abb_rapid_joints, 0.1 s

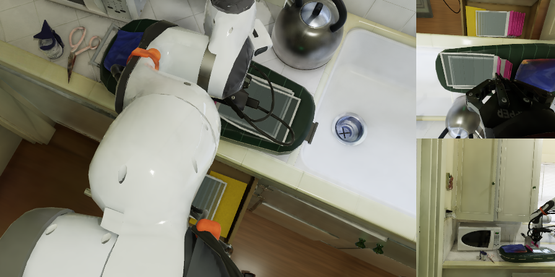R joints 9 9 -16 -125 5 134 4, 547 -68 149, -1 2 -100, 26 97 1, 4. Camera 171 -82 997, 28 3 -96, 12 -99 0
MoveAbsJ [8.6,8.9,-16.2,-125.1,4.8,134.0,3.6], vmax, fine, tool0;
g_MoveTo 3.6;

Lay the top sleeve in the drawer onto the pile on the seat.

MoveAbsJ [9.2,13.0,-15.5,-123.3,5.5,136.5,5.7], vmax, fine, tool0;
g_MoveTo 0.0;
